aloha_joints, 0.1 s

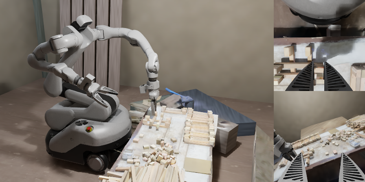R joints -123 15 14 -167 22 -31 10, 340 -268 224, 92 1 -40, -12 -94 -31, 119. L joints -43 4 127 -57 2 -33 -52, 546 -3 53, 7 0 -100, -5 100 -1, 31. Camera 1011 -1675 849, -32 88 -34, 94 34 0
[-0.751, 0.075, 2.211, -1.003, 0.033, -0.572, -0.913, 0.26, -2.146, 0.254, 0.237, -2.910, 0.388, -0.534, 0.177, 0.99]

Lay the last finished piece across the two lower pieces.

[-0.735, 0.068, 2.216, -0.988, 0.044, -0.572, -0.903, 0.41, -2.146, 0.254, 0.237, -2.910, 0.388, -0.534, 0.177, 0.99]
